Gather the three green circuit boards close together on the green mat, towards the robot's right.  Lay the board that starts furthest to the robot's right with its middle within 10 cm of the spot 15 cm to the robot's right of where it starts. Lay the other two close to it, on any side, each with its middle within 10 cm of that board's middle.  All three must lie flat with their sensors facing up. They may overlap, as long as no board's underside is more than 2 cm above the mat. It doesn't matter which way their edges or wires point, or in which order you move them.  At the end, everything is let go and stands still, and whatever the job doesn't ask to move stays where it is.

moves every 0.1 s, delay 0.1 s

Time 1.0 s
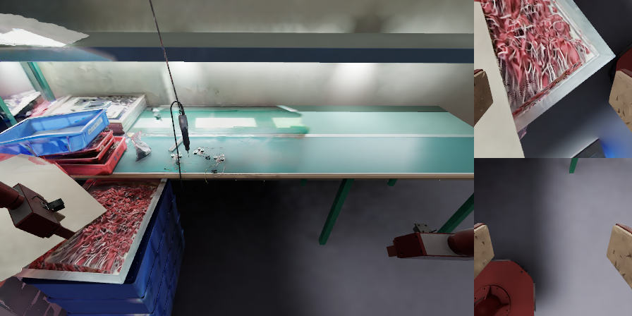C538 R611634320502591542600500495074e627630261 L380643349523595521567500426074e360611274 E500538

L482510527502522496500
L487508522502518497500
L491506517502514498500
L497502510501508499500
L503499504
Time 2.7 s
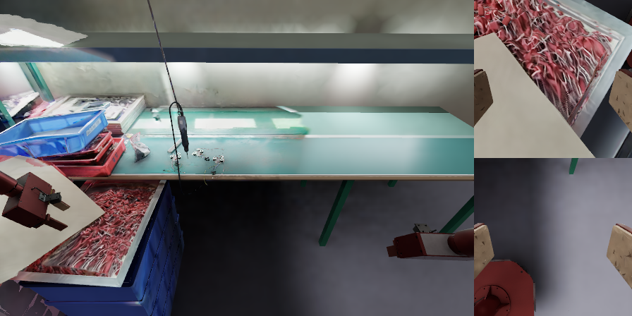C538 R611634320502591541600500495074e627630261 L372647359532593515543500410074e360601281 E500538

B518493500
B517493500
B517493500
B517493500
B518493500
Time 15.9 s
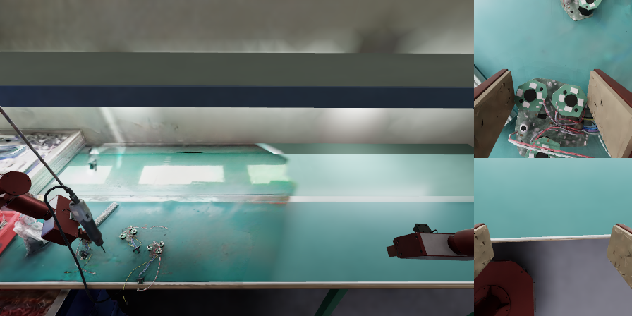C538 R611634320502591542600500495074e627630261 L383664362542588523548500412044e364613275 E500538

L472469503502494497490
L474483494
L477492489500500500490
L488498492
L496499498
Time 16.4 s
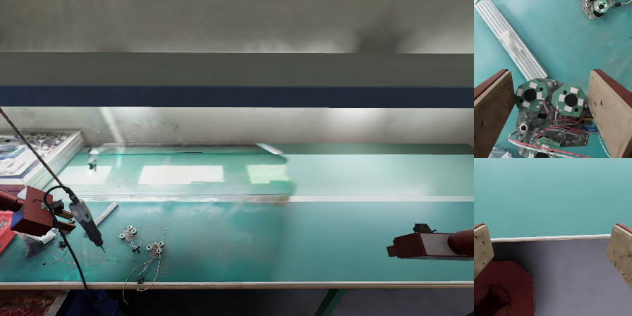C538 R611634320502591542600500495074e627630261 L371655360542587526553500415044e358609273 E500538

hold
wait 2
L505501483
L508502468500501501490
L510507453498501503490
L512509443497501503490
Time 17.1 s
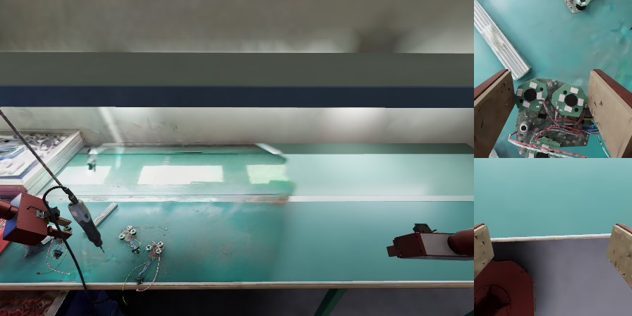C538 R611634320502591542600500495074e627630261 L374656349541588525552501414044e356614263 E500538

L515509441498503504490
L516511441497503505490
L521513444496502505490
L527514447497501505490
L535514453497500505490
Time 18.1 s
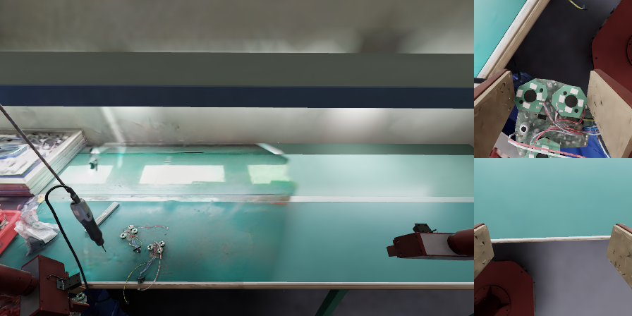C538 R611634320502591542600500495074e627630261 L410666310524595519562500422044e366632240 E500538

L549496529501484500490
L547495533501483500490e551509535
L544495535501483499490e550505533
L545496537501483499490
L541497539502483499490
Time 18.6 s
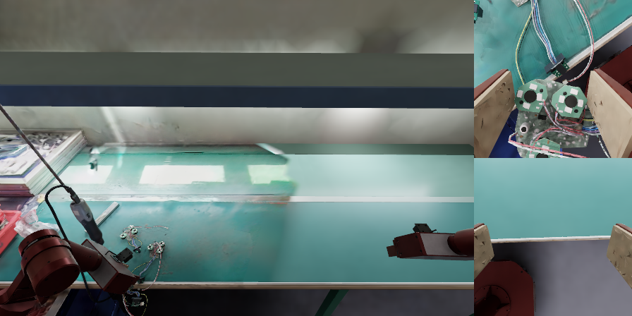C538 R611634320502591542600500495074e627630261 L435665327517595527584501446044e391636257 E500538

L538498541502483499490
L538498542502483499490
L536498544503482499490
L534499544504482499490
L533500545504482499490
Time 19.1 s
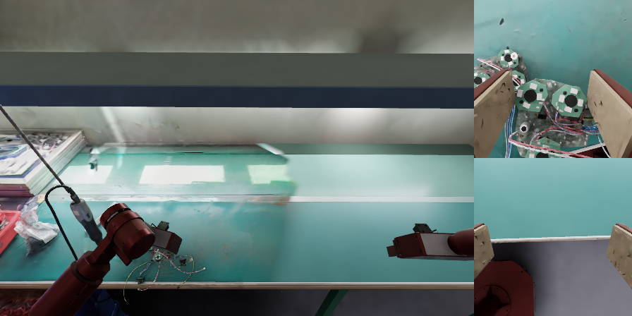C538 R611634320502591542600500495074e627630261 L454665349508593536598501478044e412629271 E500538

L532504544503483499490e529474529
L532508544503482500490e528469530
L527513537503485500490
L522518531503489500490
L512518517502494500490
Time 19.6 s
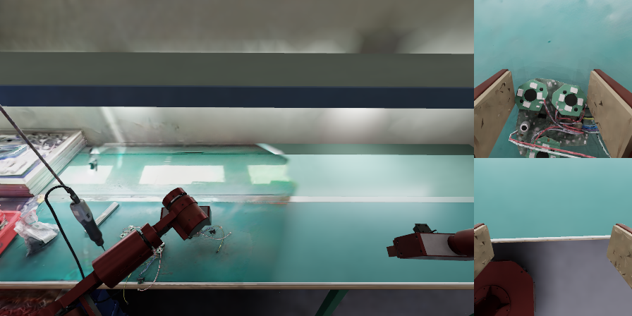C538 R611634320502591542600500495074e627630261 L469672370496591541600500508044e427618283 E500538

L506514507
L502507502500499500515e496495505
L501501500500499500515e494496505
L499500501500500500509
hold
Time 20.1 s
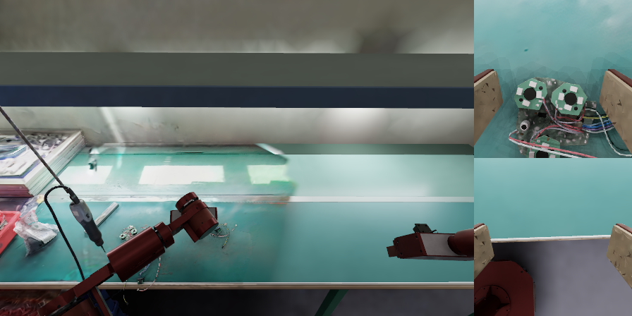C538 R611634320502591542600500495074e627630261 L471675372496591542600501509060e430614285 E500538

hold
hold
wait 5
L497487498501498500515
L495474496502497500515
L483478495506492501500
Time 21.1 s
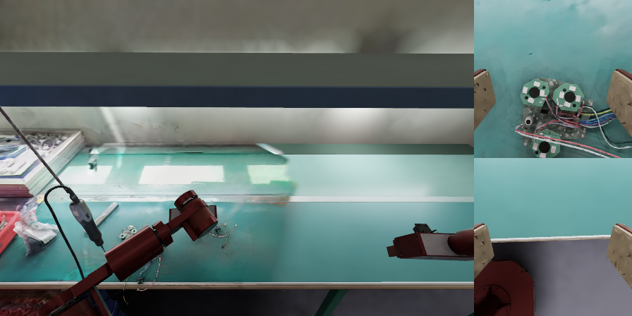C538 R611634320502591542600500495074e627630261 L470669371495590543599500511074e427616284 E500538

L472485493510487502500e475515492
L463497492512484504500e473517489
L458507492513482505500
L455506491513481506500
L455502492513481506500
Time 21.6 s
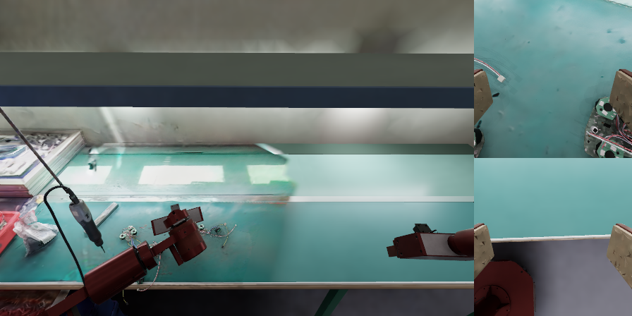C538 R611634320502591542600500495074e627630261 L450667368473577558591500542074e418623279 E500538

L455499491512481507500
L454497491511482508500
L454496491511482509500e492502498
L455496490510481510500e495499501
L461496492508483510500
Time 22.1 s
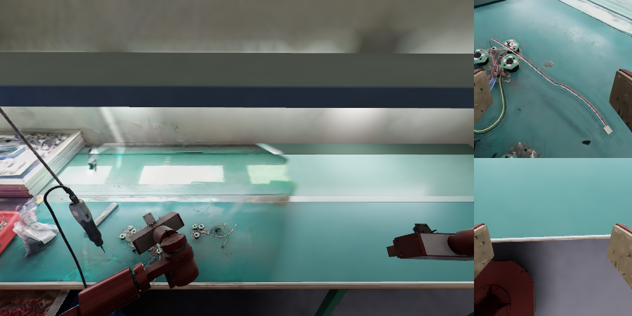C538 R611634320502591542600500495074e627630261 L426666363442558558570500571074e414627274 E500538

L467497493507486509500
L477498495505491506500
L487499497503494504500
L494499498501497502500
hold
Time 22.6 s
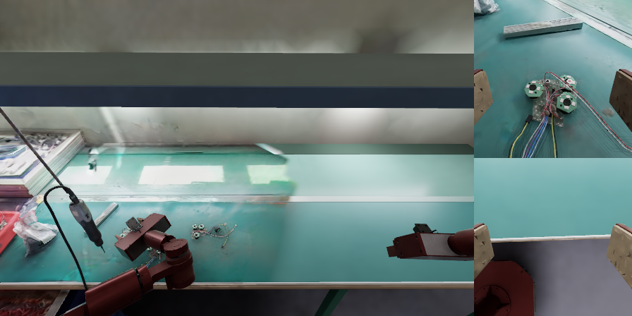C538 R611634320502591542600500495074e627630261 L414665361427546551557500582074e415627275 E500538

hold
hold
hold
L490514506
L481527512500499500500
L482524511
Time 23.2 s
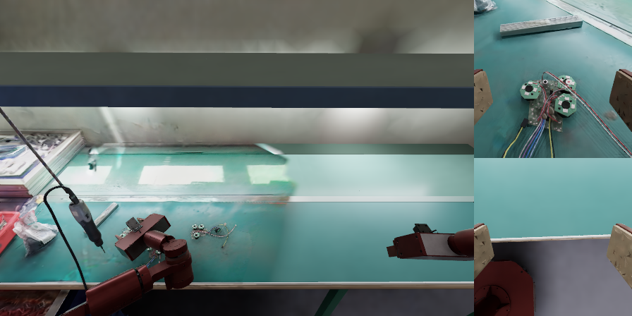C538 R611634320502591542600500495074e627630261 L411670363427546551557500582074e415626275 E500538

L488517508
L494509504
L499502501
hold
hold
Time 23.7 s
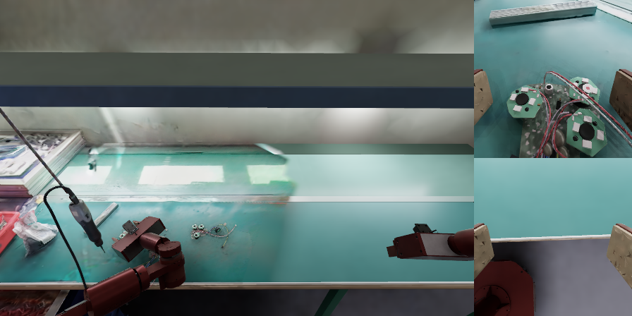C538 R611634320502591542600500495074e627630261 L407675365427546550557501582074e415626275 E500538

hold
L500500500500499500460
L500500500500499499460
L504489498500500499460
L507479495500500500460
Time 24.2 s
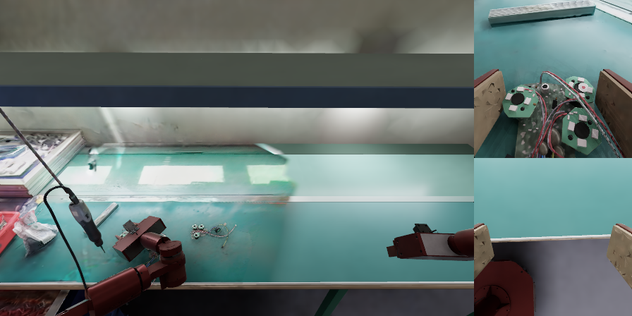C538 R611634320502591542600500495074e627630261 L409673365427547550557500582055e416626276 E500538

L513480491500500500460
L517484488
L510491493
L502498498
hold
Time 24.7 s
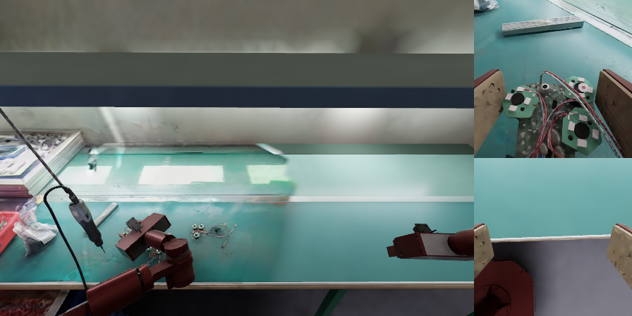C538 R611634320502591542600500495074e627630261 L414666362428547551557499582055e416627275 E500538

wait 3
L514498500500505500490
L528495499500511501490
L541495498500516501490
L549496498500519500490
L552499497500520499490
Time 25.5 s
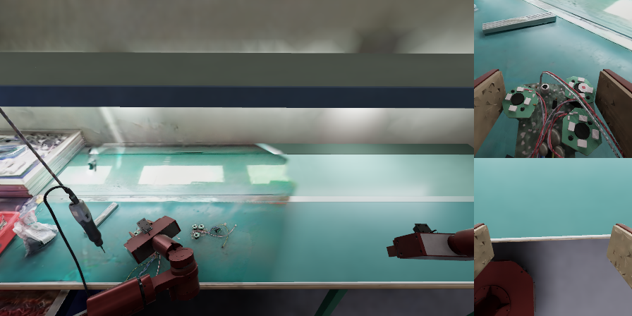C538 R611634320502591542600500495074e627630261 L430664361440546565573500568055e416628272 E500538

L552501496500519499490
L551504496500519500490
L551505496500520500490e499500499
L551503496500520500490e498499502
L550501496500520501490
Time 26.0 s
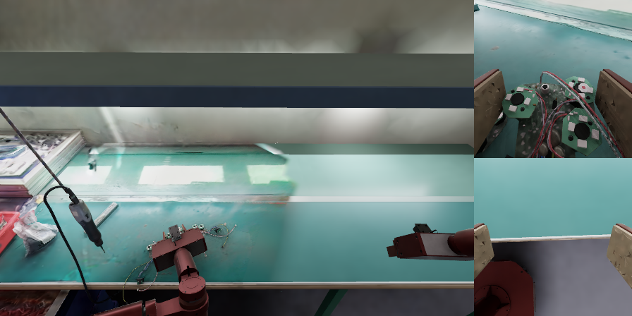C538 R611634320502591542600500495074e627630261 L458666358468547582593500536055e416630269 E500538

L551500496500520500490
L549501496500520500490
L537512497500515500490
L526522498500511500490
L513520499500506500490
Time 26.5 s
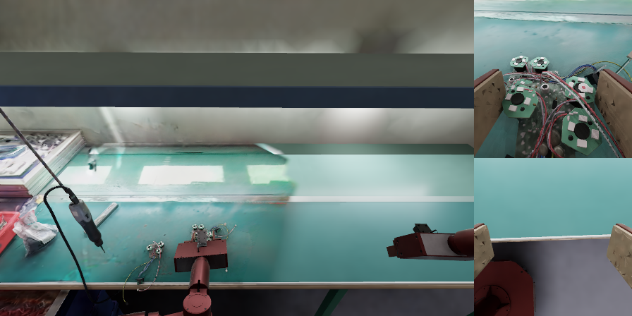C538 R611634320502591542600500495074e627630261 L481670357496547588600500505055e416630269 E500538

L504517499
L501509500500500500514
L501501500500500499515
L500499500500500499508
hold
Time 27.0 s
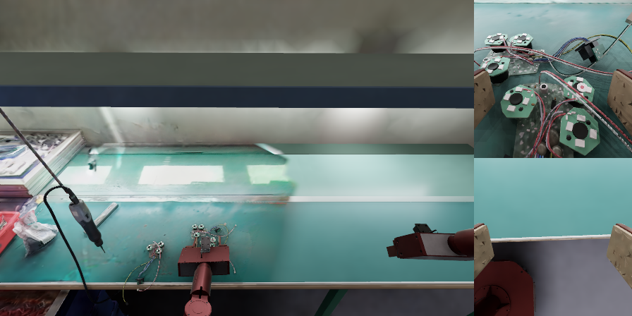C538 R611634320502591542600500495074e627630261 L481675357497547588600501503071e416630269 E500538

hold
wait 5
L498488495499500500504
L496475491498500500505
L484478492491500500500
L474484494485500500500
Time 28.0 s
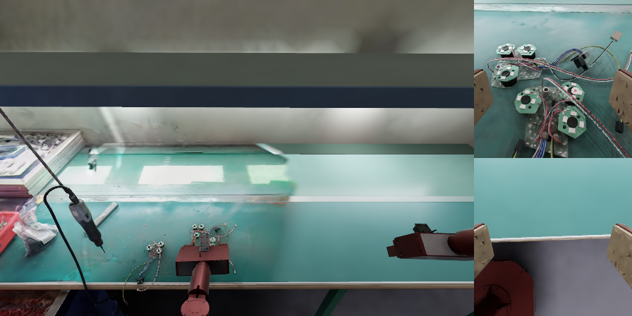C538 R611634320502591542600500495074e627630261 L479668353497553585600501503074e412630270 E500538

L464495497481500499500
L459503500477500499500
L458501500477501499500
L457498498477500498500
L457495497477500499500
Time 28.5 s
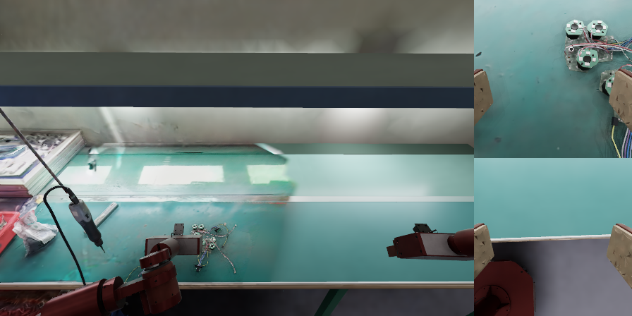C538 R611634320502591542600500495074e627630261 L457667352498583556600501502074e399625276 E500538

L458492496476501499500
L462492496479501499500
L468494496483500500500
L478496498488500500500
L486497499493500500500
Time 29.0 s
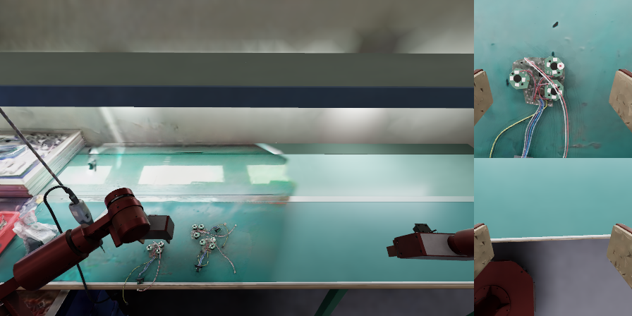C538 R611634320502591542600500495074e627630261 L439664351499597524600500501074e392617284 E500538

L493499499497500500500
hold
hold
hold
L499517501
L499534502
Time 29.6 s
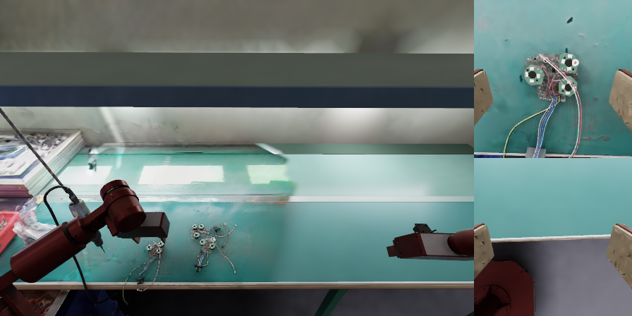C538 R611634320502591542600500495074e627630261 L437666351499598522600500501074e391616285 E500538

L499532500
L500523500
L500512500500500500460
L500503500499500500460
L500500500500500500460
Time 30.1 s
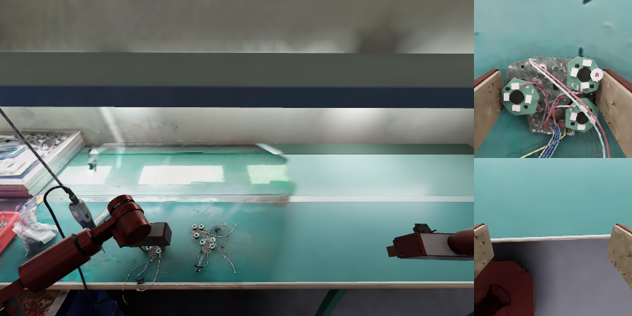C538 R611634320502591542600500495074e627630261 L436677351499598521600501502055e391619282 E500538

L500499500500500500460
L500500500500500500460
L500489500
L499478500
L500474501
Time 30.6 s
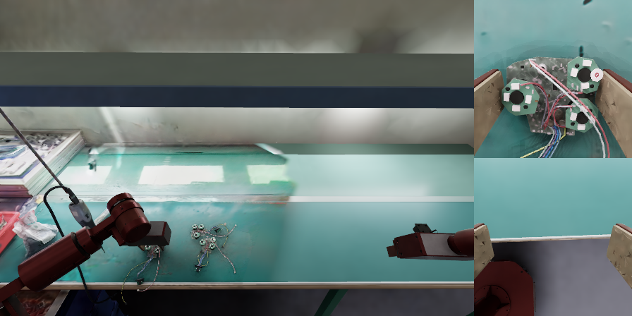C538 R611634320502591542600500495074e627630261 L436673351499598521600501501055e391618283 E500538

L500474500
L500485500
L500496501
hold
hold
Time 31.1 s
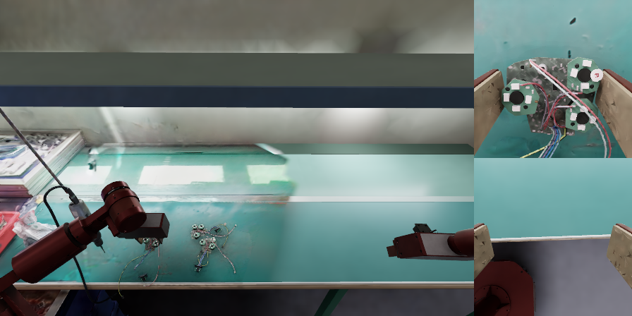C538 R611634320502591542600500495074e627630261 L437666351499598521600501501055e391616285 E500538

L510503500500507500490
L521507499500515500490
L530509500500521499490
L534510501500525499490
L535506501500526500490
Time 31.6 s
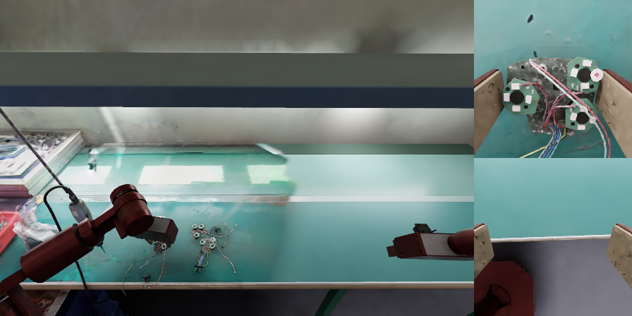C538 R611634320502591542600500495074e627630261 L448670351506598520596500471055e395614287 E500538

L534501501500526500490
L532496500500526500490
L530492499500526500490
L525504499500522500490
L520516499500516500490
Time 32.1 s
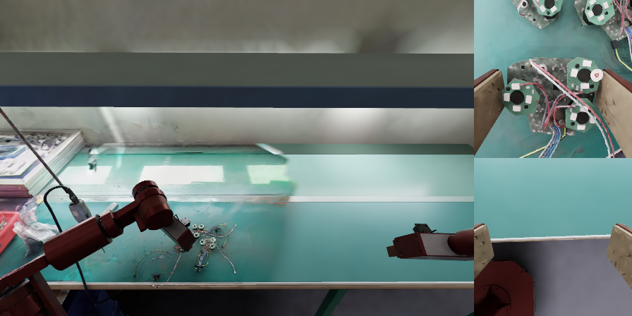C538 R611634320502591542600500495074e627630261 L464670350514598515571501430055e402611291 E500538

L511520499500509500490
L504518500
L501510500500501500515
L500502500500500500515
L500500500500500500508
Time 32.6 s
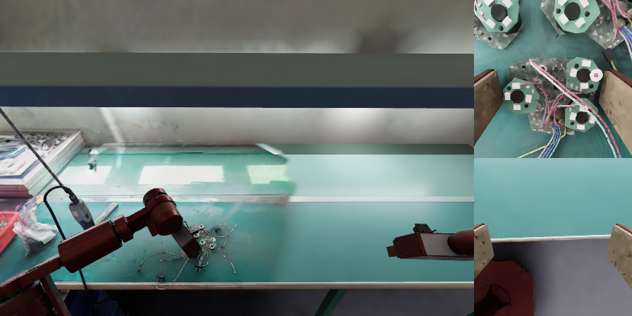C538 R611634320502591542600500495074e627630261 L467677350515598514566500425072e405611291 E500538

hold
hold
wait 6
L499484500501500499500
L499469499
L497454498504500496500
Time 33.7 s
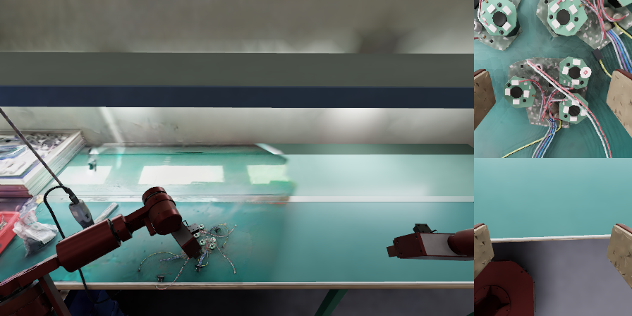C538 R611634320502591542600500495074e627630261 L467671349516598514565501424070e402611291 E500538

L495442497507500493500
L493452496507500492504
L493466496507500492500
L495483497504499495500
L498496499
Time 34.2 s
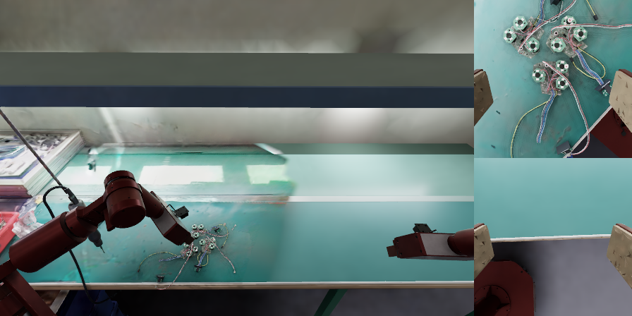C538 R611634320502591542600500495074e627630261 L465649348528593525565500424074e393610290 E500538

hold
hold
hold
hold
hold
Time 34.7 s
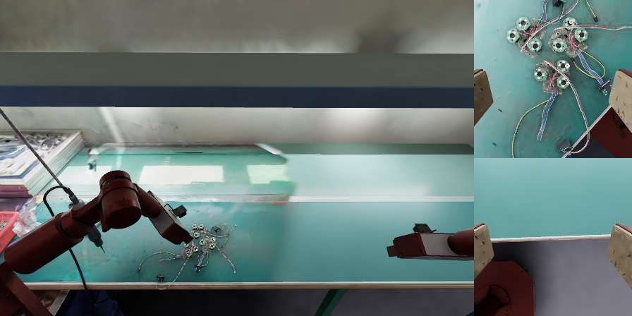C538 R611634320502591542600500495074e627630261 L465650348528593525565500424074e392610290 E500538

hold
hold
hold
hold
hold
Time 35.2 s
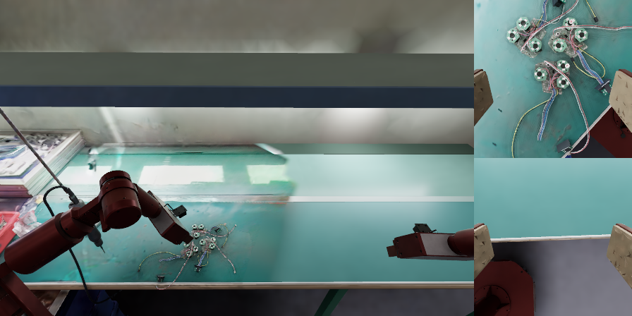C538 R611634320502591542600500495074e627630261 L465650348528593525566500424074e392610290 E500538

hold
hold
hold
hold
hold
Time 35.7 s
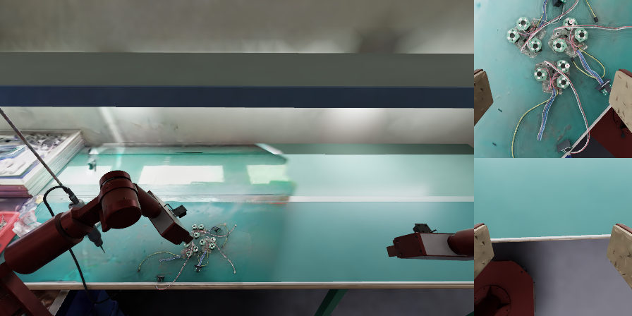C538 R611634320502591542600500495074e627630261 L465650348528593525566500424074e392610290 E500538

done
